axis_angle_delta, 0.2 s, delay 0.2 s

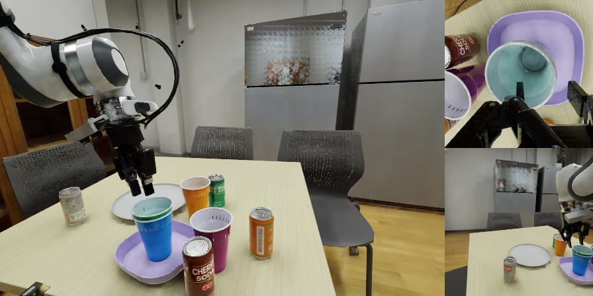R 413 -15 160, -12 -26 -96, 35 89 -28, 51. Camera 1 -317 384, 94 23 -26, 23 -97 -4

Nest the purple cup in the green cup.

position: 0.4 -9.5 4.0; rotation: -0.18 0.03 -0.98 13.0; gripper: 5.1
